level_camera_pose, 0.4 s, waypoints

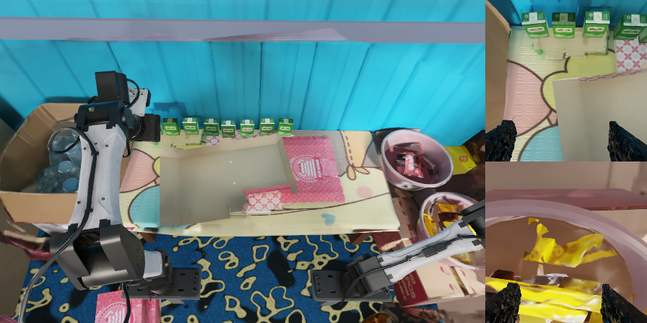R 744 786 280, -4 100 0, -1 0 -100, 56. L -252 590 487, 0 82 57, 100 0 -1, 64. Camera 854, 1 83 55, 100 -1 0
R686696320496600500499500400056 L437647372500582557600500499064

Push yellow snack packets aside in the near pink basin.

R684690322498600499569501428056 L437647372500581558600501499065
